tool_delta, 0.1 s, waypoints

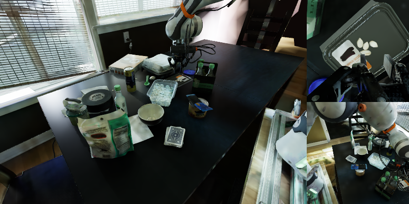R 142 410 890, -1 100 0, -100 -1 2, 34. Camera 480, -2 59 81, 100 4 0

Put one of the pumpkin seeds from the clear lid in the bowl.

R487497480501500516501
